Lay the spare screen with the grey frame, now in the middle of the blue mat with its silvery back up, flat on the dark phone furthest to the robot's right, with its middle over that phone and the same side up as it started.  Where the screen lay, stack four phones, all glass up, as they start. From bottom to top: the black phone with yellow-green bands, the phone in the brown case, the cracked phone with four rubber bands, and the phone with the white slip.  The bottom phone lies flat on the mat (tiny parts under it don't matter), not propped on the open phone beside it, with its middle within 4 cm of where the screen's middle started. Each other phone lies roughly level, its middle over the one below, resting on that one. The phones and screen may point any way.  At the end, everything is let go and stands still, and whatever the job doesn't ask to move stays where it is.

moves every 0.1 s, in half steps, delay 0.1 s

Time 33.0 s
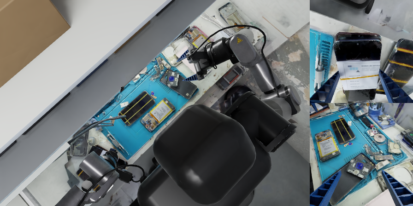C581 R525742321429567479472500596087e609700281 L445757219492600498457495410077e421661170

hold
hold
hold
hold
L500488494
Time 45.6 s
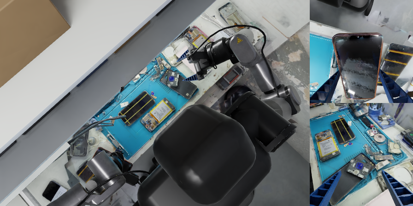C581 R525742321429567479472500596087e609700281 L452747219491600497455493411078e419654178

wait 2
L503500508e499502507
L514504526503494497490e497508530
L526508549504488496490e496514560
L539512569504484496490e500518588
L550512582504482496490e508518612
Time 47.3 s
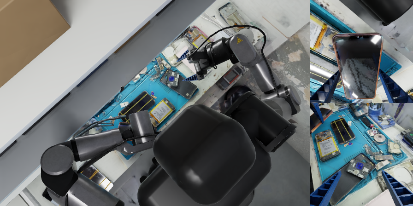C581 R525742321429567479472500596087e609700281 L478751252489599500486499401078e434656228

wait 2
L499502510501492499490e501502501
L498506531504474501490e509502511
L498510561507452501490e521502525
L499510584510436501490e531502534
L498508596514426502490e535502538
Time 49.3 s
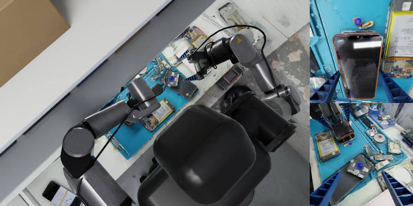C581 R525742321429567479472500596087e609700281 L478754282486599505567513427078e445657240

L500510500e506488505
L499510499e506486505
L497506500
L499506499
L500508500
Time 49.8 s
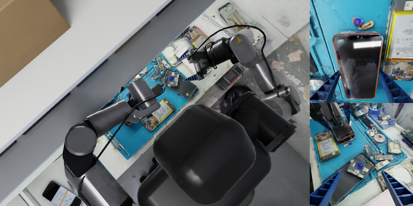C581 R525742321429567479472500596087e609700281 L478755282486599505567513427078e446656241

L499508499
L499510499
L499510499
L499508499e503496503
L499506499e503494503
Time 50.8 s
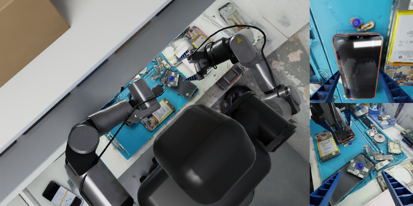C581 R525742321429567479472500596087e609700281 L478758282486599505567513427078e447657242

hold
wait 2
L500500500500500500514
L500500500500500500511
L500500500500500500508
hold
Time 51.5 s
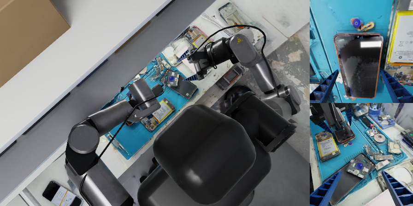C581 R525742321429567479472500596087e609700281 L478758283486599506567513427088e447656241

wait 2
L500488500
L500476500
L505466477497510497500
L511464456496518493500
L516456436494526492500
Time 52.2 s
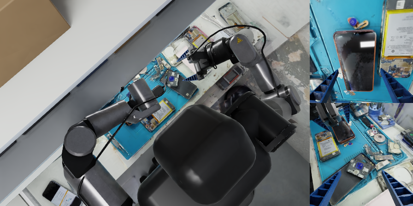C581 R525742321429567479472500596087e609700281 L479752278489599504563510423088e444652239

L519448427494530492500
L520446423493532490500
L520446423493532490500
L520446423493532490500e476448467
L521444424493532490500e480448465
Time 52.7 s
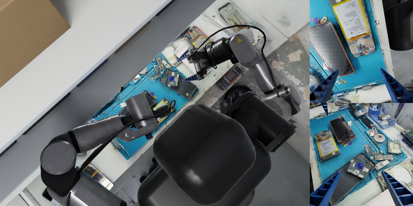C581 R525742321429567479472500596087e609700281 L485739258498600499539500408088e436643231

L520444426493532490500
L521446424493532490500
L517454431494526492500
L515458443496522493500
L507476469498512496500
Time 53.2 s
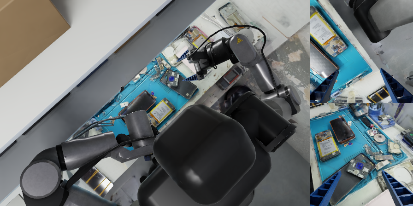C581 R525742321429567479472500596087e609700281 L490727240506600492514491401088e433634224

L501492493
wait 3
L499502501e497502497
L493504504501504499500e493506490
L486508509504506496500e485510481
L478512512505508494500e479512470
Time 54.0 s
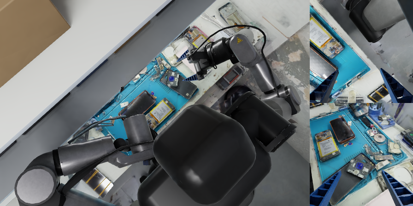C581 R525742321429567479472500596087e609700281 L489726241507600494509493401088e430634220

L471518511507510493500e473516461
L462522511508512494500e472520454
L455524507510514495500e471524446
L449528505511514497500e471524437
L442532498511516497500e472524430
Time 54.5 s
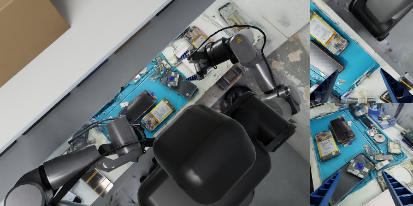C581 R525742321429567479472500596087e609700281 L479732244511599502496502400088e424638207

L434536488510518498500e476524423
L430540478509520503500e480522419
L425542469507520504500e486520418
L425542457504522507500e493516414
L423542447505522510500e498512414
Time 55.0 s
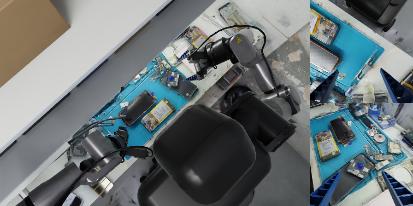C581 R525742321429567479472500596087e609700281 L460741239509599508475510404088e419643187

L426540439502522510500e504506414
L430538426499522510500e510502416
L434534422498522511500e513498422
L441530417495524512500e517494429
L449526417492522512500e519492438
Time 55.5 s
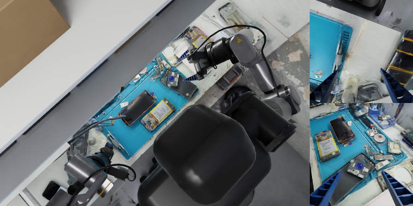C581 R525742321429567479472500596087e609700281 L442749222500600507452506413088e421643168

L455522419490520510500e519490444
L463518425492520509500e521488451
L469514433493516507500e520486458
L480510443493514504500e516488468
L487506458494510503500e512490478
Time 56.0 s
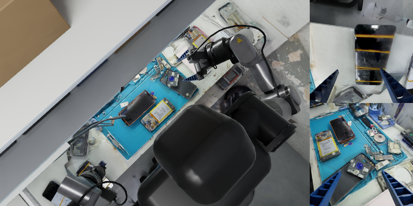C581 R525742321429567479472500596087e609700281 L432753205493600501437497422088e426641156

L493504475496504502500e507494487
L500502489e503498494
hold
hold
hold
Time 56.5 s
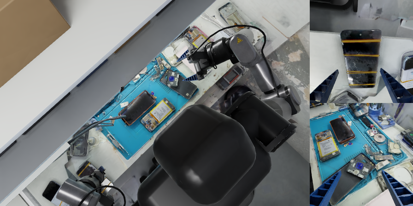C581 R525742321429567479472500596087e609700281 L431754202492600500436495424088e427640154

hold
L497504500
L493508502
L492510500
L494508500
L494508500
L496508502
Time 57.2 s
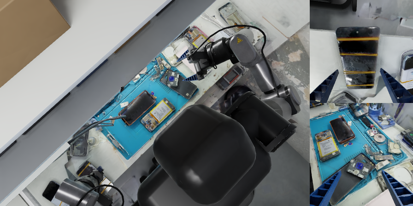C581 R525742321429567479472500596087e609700281 L429755202492600500436494424088e427641155

L500504500
L503506500
L503508500
L501508501
L501508501
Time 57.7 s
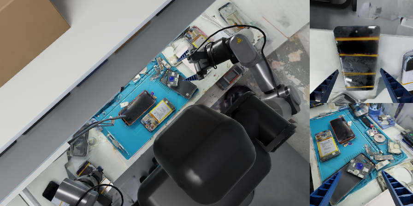C581 R525742321429567479472500596087e609700281 L429757202492600499436494424088e426641155

L501508501
L501508501
L501508501
L501508501
L500508500
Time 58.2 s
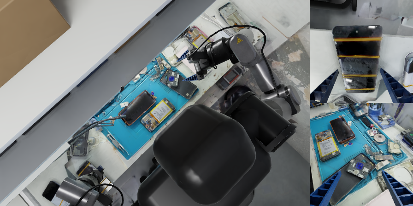C581 R525742321429567479472500596087e609700281 L429758202492600499436494424088e426642156

L500508500
L503504500500500497474
L503502500500500497474
L500500503500500500484
L499500501501500501487
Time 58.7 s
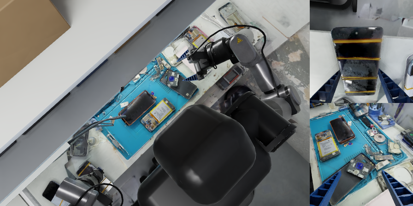C581 R525742321429567479472500596087e609700281 L429759202493600499436495424076e425643156

L499500501500502500487
L501500499500500500487
hold
hold
hold
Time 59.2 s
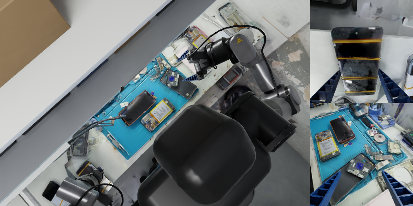C581 R525742321429567479472500596087e609700281 L429759202493600500436495424076e426642156

hold
L500488500
L500476500
L499456504
L499444504
L518446522501488501490
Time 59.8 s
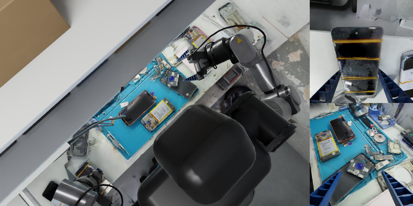C581 R525742321429567479472500596087e609700281 L430752201493600499436495424076e426640155

L538450538501476501490
L553452549503476500490
L551454548503476500490
L529472530503488500490
L509490514
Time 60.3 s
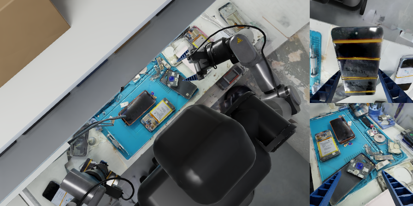C581 R525742321429567479472500596087e609700281 L440741210493600498452495412076e425638159

hold
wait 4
L502500507e496504507
L511502521501496499490e488510524
L523506540503494497490e479520549
L536510558501494496490e473530573
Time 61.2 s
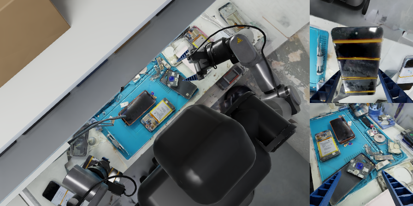C581 R525742321429567479472500596087e609700281 L442742214494600499455496411076e423641166

L549510570501492496490e472536594
L562508580503492497490e478538611
L572504581501492499490e489536623
L580502578501492499490e500532632
L586500572501492499490e516528632
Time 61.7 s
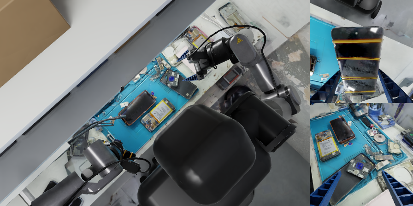C581 R525742321429567479472500596087e609700281 L458744233496600500464498407076e420649191

L586498561500494500490e527524629
L584498551500496503490e538520620
L576496538500496506490e543514606
L566496526502496504490e543510586
L550498517500498503490e536506561
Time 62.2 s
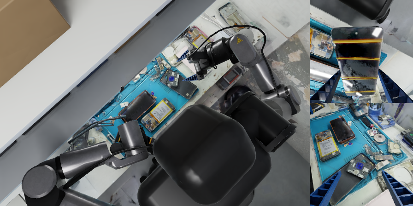C581 R525742321429567479472500596087e609700281 L478743244493600500470498405076e427653218

L530500509e524504536
L513500504e510502515
hold
hold
hold
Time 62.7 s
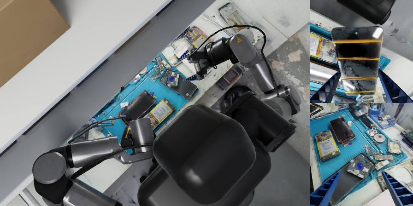C581 R525742321429567479472500596087e609700281 L481743245493600500470498405076e431654225

hold
L499500507500494500490e501500501
L496506521503480500490e506502508
L496512543506464503490e510502515
L494516560506452503490e518506525
L491518574509442503490e521506528
L489520582511434502490e524506527
